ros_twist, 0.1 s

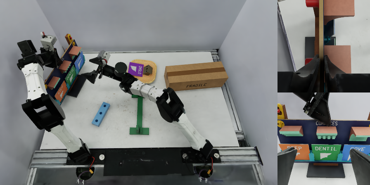R 405 282 271, 27 92 27, 96 -28 -1, 89. L 474 455 247, 78 -24 -57, -29 -96 0, 7. Camera -161 5 959, 51 1 -86, -1 -100 -2

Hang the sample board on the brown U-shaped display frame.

right_twist: {linear: {x: 0.000, y: 0.000, z: 0.000}, angular: {x: 0.00, y: 0.00, z: 0.00}}
right_gripper: {position: 0.089}
left_twist: {linear: {x: -0.005, y: -0.006, z: -0.004}, angular: {x: 0.00, y: 0.00, z: 0.00}}
left_gripper: {position: 0.000}
